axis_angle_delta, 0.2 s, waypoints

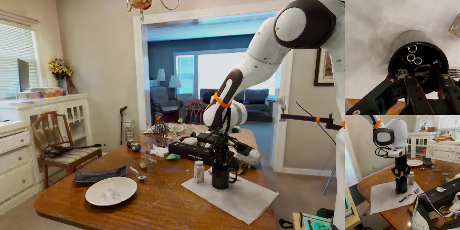R 410 -295 98, -3 -2 -100, 94 -34 -2, 26. Camera 210 561 519, 46 -87 -19, -88 -47 -1

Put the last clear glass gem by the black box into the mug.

position: 2.7 -3.8 3.5; rotation: 0.26 -0.79 -0.55 1.4; gripper: 2.7
